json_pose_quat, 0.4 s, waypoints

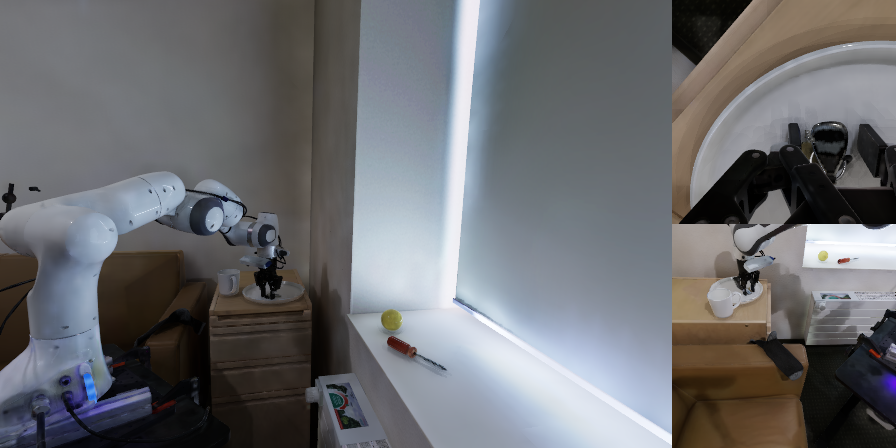R 749 238 58, -1 0 -100, -8 100 0, 48. Camera -214 -837 553, 79 60 -13, 61 -80 2
{"arm": {"position": [0.749, 0.238, 0.058], "rotation": [0.003, 0.042, -0.999, -0.002], "gripper": 0.048}}

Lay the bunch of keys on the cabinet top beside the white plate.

{"arm": {"rotation": [0.003, 0.042, -0.999, -0.001], "gripper": 0.044}}
